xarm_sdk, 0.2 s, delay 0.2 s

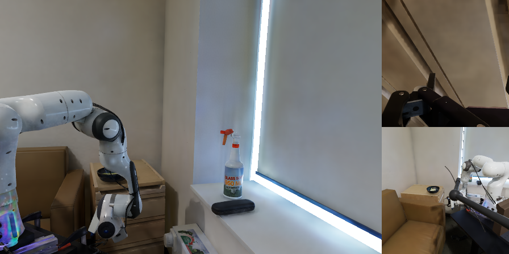R 634 106 -140, 81 52 -28, 41 -16 90, 90. Camera -379 -817 498, 89 45 -11, 46 -89 3
arm.set_servo_cartesian([634.2, 106.4, -139.8, 107.2, -19.9, 116.9])
arm.set_gripper_position(847)

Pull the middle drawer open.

arm.set_servo_cartesian([627.3, 115.2, -185.7, 100.7, -27.0, 108.5])
arm.set_gripper_position(850)
